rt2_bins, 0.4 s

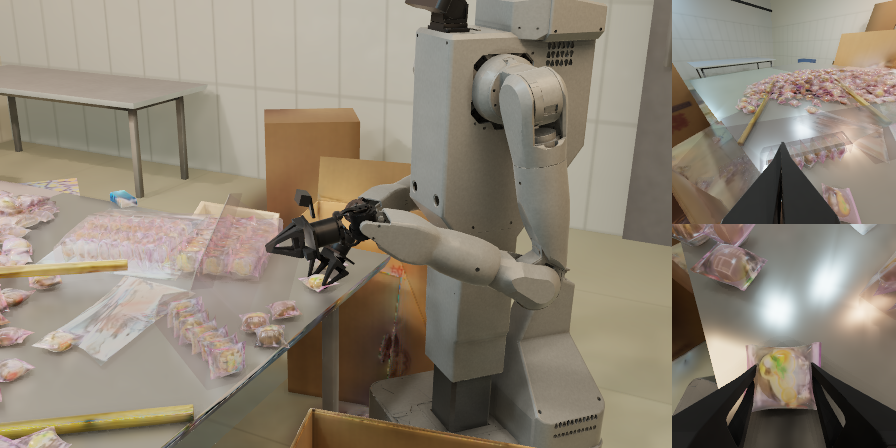R 357 -172 21, 63 19 -75, 29 -96 0, 60. L 570 147 264, 98 -7 -17, -7 -100 0, 0. Camera 971 1634 876, -32 -88 -34, -94 35 0

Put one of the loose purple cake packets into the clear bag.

0 129 128 130 128 127 128 101 128 128 128 128 128 128 255
